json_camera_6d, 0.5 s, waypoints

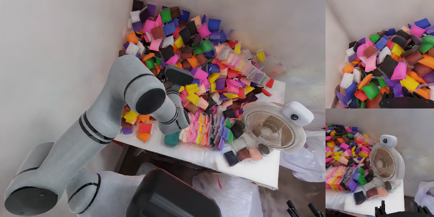R 463 329 501, 11 -53 84, 99 9 -7, 64. L 20 -171 689, -6 -65 76, 92 27 30, 27. Camera 796, -1 -35 -94
{"right": {"position": [0.463, 0.329, 0.501], "rotation": [0.037, -0.841, -0.539, 0.993, 0.090, -0.072], "gripper": 0.064}, "left": {"position": [0.020, -0.171, 0.689], "rotation": [0.399, -0.710, -0.581, 0.915, 0.266, 0.303], "gripper": 0.027}}

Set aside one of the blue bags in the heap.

{"right": {"position": [0.463, 0.329, 0.501], "rotation": [0.037, -0.841, -0.539, 0.993, 0.090, -0.072], "gripper": 0.064}, "left": {"position": [-0.037, -0.153, 0.680], "rotation": [-0.007, -0.954, -0.299, 0.934, -0.112, 0.338], "gripper": 0.028}}
